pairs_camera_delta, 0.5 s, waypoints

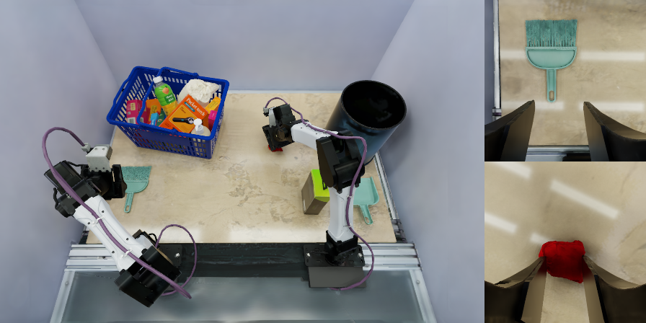R 138 -70 1137, -21 1 98, 91 -36 20, 40. L -403 74 855, -2 -28 96, 100 -1 2, 55. Camera 978, 1 -48 -88

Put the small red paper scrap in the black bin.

R: position x=+4 y=-13 z=-45 rotation rx=-0.9 ry=+0.1 rz=+0.0 grip=-6 | L: position x=-1 y=-1 z=-1 rotation rx=-0.3 ry=+0.5 rz=-0.2 grip=-1
